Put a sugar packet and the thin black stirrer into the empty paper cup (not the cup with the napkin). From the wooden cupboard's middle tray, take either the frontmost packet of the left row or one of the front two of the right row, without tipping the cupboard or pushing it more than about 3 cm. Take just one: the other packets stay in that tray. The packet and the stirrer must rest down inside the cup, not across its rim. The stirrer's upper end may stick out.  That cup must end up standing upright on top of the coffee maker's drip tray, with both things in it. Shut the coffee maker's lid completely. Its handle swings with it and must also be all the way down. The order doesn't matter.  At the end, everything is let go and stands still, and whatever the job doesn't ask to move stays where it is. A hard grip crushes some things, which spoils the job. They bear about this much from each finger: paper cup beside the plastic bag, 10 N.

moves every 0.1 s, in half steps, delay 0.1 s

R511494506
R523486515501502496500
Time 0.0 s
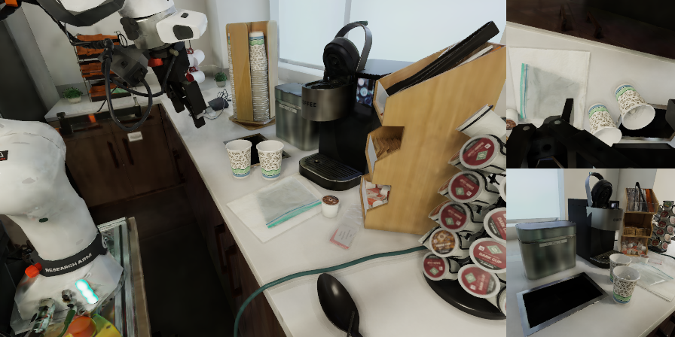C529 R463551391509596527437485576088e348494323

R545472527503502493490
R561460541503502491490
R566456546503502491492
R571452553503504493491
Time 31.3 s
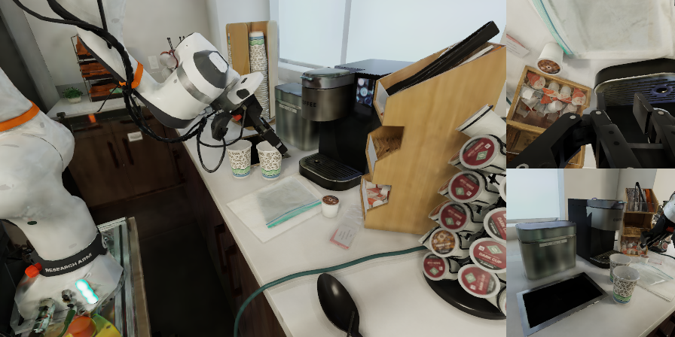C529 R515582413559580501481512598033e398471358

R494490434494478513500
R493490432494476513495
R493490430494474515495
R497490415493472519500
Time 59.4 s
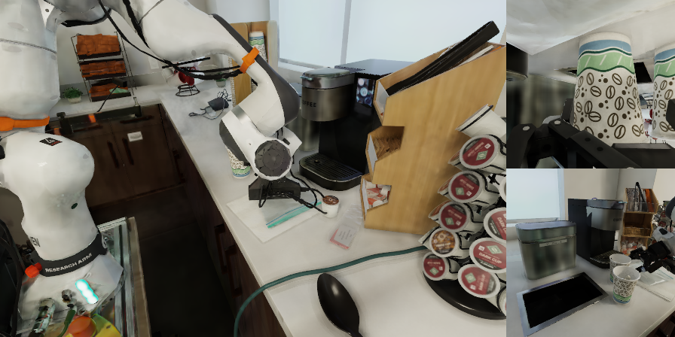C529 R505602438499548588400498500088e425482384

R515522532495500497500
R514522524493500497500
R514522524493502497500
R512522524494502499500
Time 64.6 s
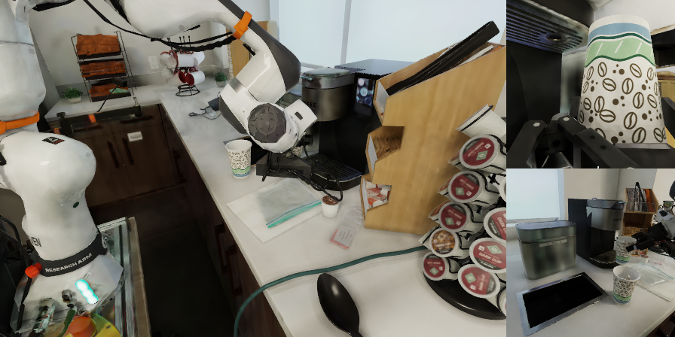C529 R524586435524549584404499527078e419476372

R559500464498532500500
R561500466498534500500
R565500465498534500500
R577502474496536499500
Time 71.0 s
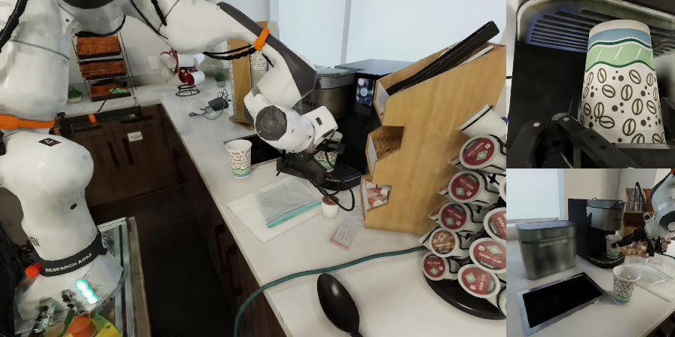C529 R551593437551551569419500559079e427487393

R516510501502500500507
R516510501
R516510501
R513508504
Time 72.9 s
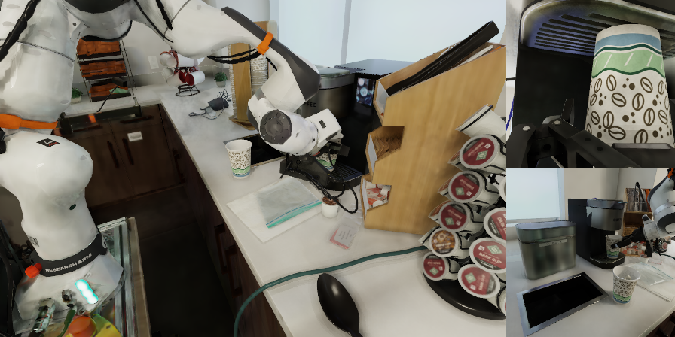C529 R553595437551550570419500559088e429490395

hold
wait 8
R495500495
R490500489
R480500475
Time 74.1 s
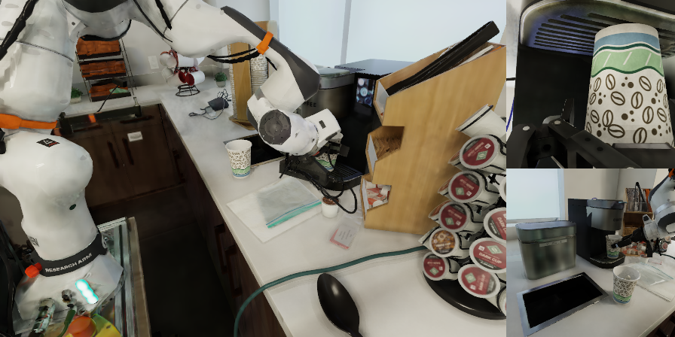C529 R553595437551550570420499560088e429489394

R469498460
R459496446
R449492437
R441478433
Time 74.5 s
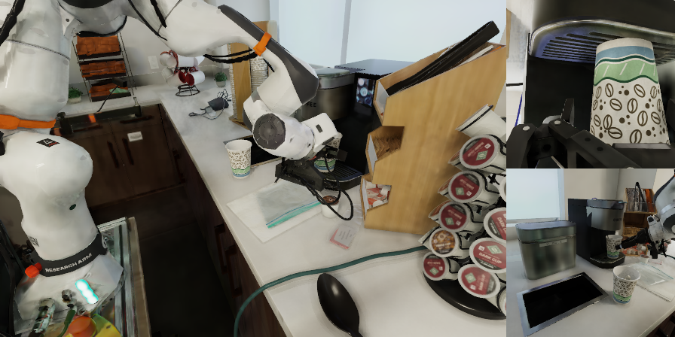C529 R550596431552551569421498561088e427487390

R437468433499496496500
R440462441501496496500
R447460450501496496500
R455462461499496496500
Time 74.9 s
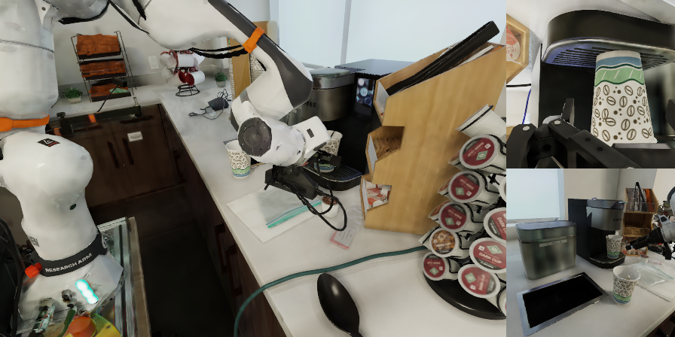C529 R542593421552551569421498561088e424481381

R464466467497496496500
R472470474497496494500
R478476479495496495500
R483480480495496495500
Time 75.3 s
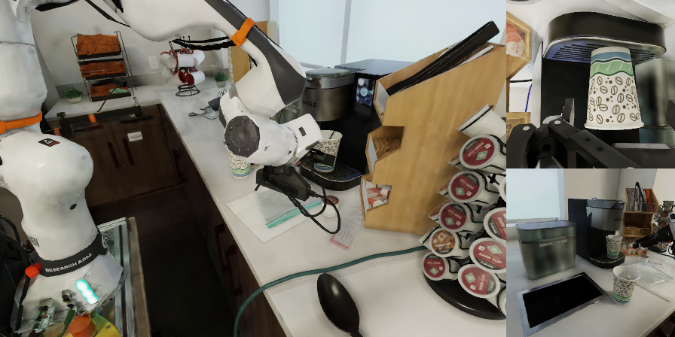C529 R537589416551550570420497560088e420477371

R487482482495498495500
R489484482495498495500
R491484481495498497500
R493484483495498497500
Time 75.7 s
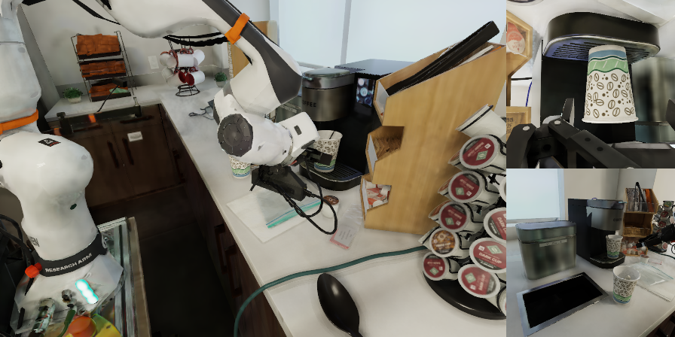C529 R535587414551550570420497560088e418475366

R498486486495498497500
R500490490495498495500
R503492491495498495500
R505496493495498495500
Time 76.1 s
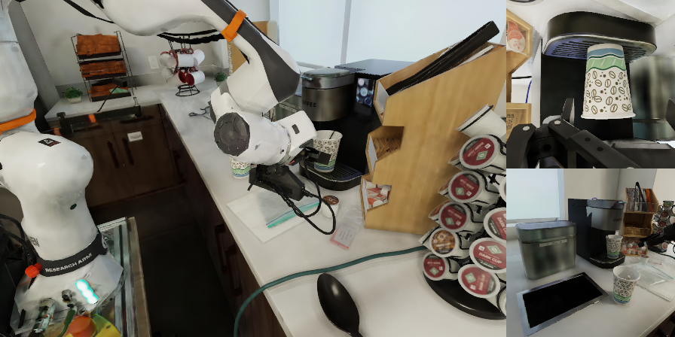C529 R534586413551549571420497560088e417474362

R507496493495498497500
R507496493495498497500
R507496495495500497500
R508494497
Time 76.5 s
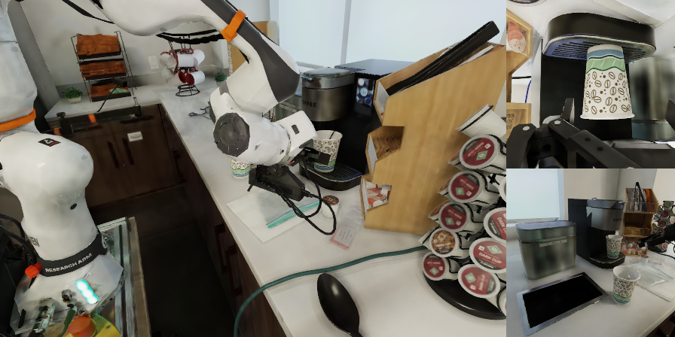C529 R533586412551550570420498559088e417474362

R506494499
R506494501
R506496499
R504500499
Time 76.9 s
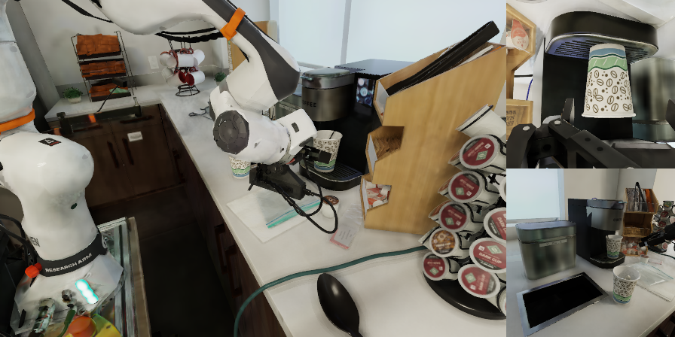C529 R534586412551550570420499559088e417474362

hold
hold
hold
hold
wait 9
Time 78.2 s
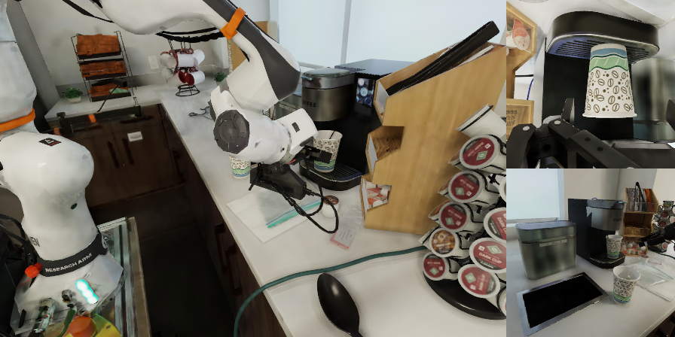C529 R534586412551550570420500560088e417474362

done
